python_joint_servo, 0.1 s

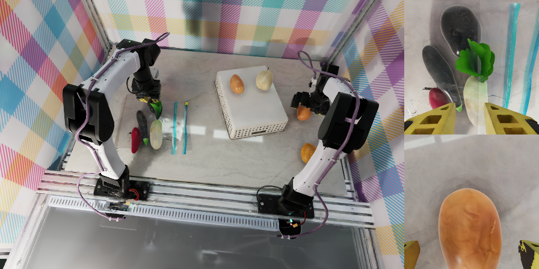R joints -14 113 82 -44 0 -2, 414 -410 51, 25 -7 -96, -21 -98 2, 89. L joints -13 100 90 -77 0 -16, 321 238 147, 3 0 -100, 7 -100 0, 25. Camera -185 3 860, 47 3 -88, 10 -100 2
right.servo_j([-0.239, 1.969, 1.431, -0.762, 0.000, -0.034])
right.gripper.move(0.089)
left.servo_j([-0.219, 1.742, 1.564, -1.350, -0.008, -0.284])
left.gripper.move(0.025)

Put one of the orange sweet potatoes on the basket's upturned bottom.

right.servo_j([-0.241, 2.026, 1.422, -0.718, -0.013, -0.032])
left.gripper.move(0.024)
